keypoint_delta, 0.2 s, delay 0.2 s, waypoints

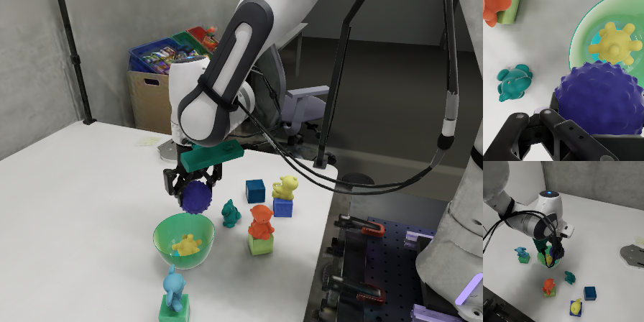R -115 509 654, -3 100 -2, -84 -3 -54, 75. Camera 657, 0 52 85, 100 0 0

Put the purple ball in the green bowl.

R479488473469498485544503518
